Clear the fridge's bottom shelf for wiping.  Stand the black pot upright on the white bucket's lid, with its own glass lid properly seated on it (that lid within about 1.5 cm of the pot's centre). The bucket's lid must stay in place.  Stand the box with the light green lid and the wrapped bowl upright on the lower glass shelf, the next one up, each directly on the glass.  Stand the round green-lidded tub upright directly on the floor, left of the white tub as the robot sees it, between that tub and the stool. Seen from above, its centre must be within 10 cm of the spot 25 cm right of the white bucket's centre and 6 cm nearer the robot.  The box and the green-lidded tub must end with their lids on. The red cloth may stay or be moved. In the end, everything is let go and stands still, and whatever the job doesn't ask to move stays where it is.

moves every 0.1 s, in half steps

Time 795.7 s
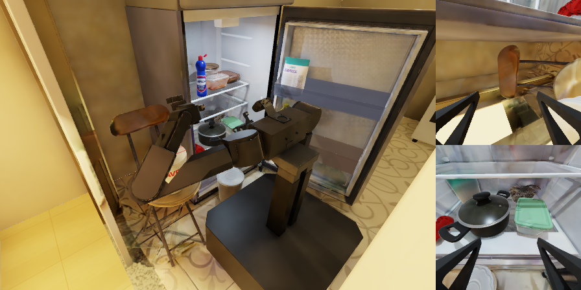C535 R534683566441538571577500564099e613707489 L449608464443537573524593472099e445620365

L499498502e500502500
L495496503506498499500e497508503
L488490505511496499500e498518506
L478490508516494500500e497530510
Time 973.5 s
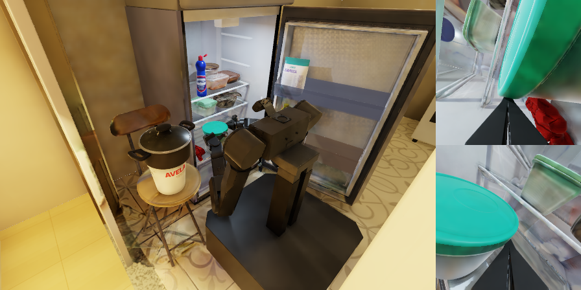C535 R507680569403514520510449585000e604700513 L481679537457508590533594507000e499704422

R476472467504492508500 L521468507510506500500
R477472468504492508500 L521466507510506500500
R476472467504492508500 L521468507507506501500
R477472465504490508500 L521470507507506501500
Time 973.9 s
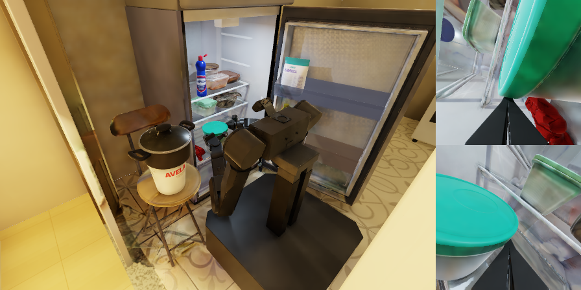C535 R507680569403514520510449585000e604700513 L481679537458507590533594507000e499704422

R477472465504490508500 L521466507510506500500
R477472465504490508500 L519466505510504500500
R477472465504490508500 L521468507507504501500
R477472465504490508500 L521468507507506501500
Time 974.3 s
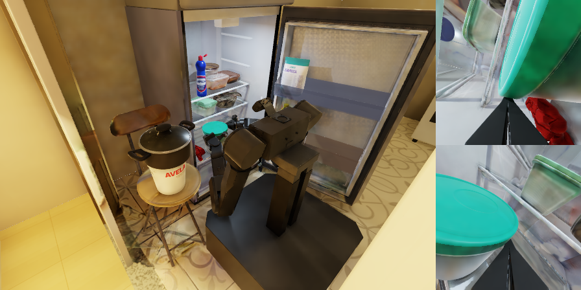C535 R507680569403514520510449585000e604700513 L481679537457508590533594507000e499704422

R476472467504492508500 L521466507510506500500
R476472467504492508500 L521464507510506500500
R477474465504490508500 L521466507510506500500
R477474465504490508500 L521468507509506502500
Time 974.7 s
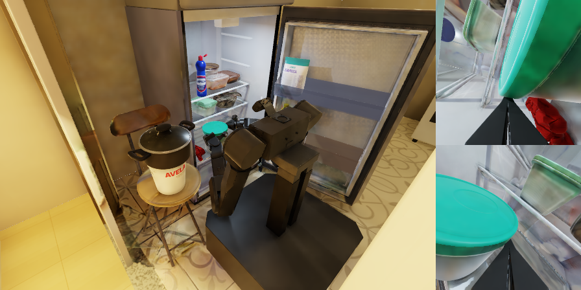C535 R507680569403514520510449585000e604700513 L481679537458507590533594508000e499704422

R477474465504492508500 L521468507507506501500
R477474465502492507500 L521468507507506501500
R477474465502490507500 L521466507510506500500
R475472464504490508500 L519466505510504500500
R476472467504490508500 L519468505510504500500
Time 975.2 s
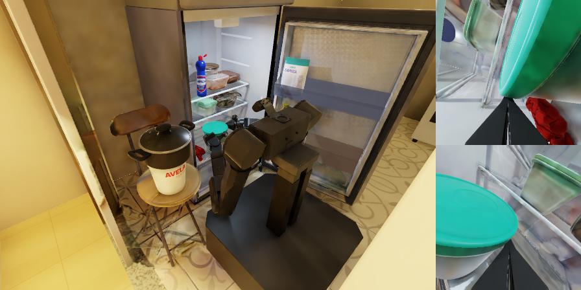C535 R507680569403514520510449585000e604700513 L481679537458507590533594508000e499704422

R476472467504490508500 L521468507507506501500
R476472467504492508500 L521470507507506501500
R477470452504488508500 L528466497508504499500
R480468439505486507500 L533464488508504499500
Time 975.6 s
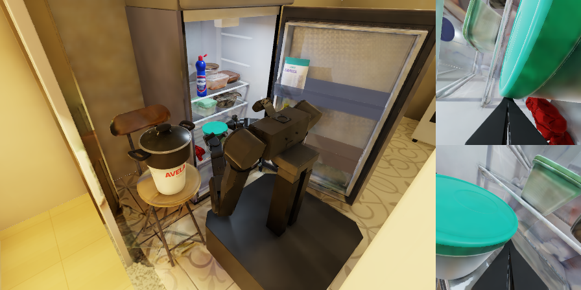C535 R507679569403515520510449585000e604701512 L481678536457507590532594508000e499705421

R485466420505480507500 L544460466510502498500
R493466406505476504500 L551464448508502496500
R493468398506474502500 L553468440507502495500
R495470400506474502500 L551470441507502495500
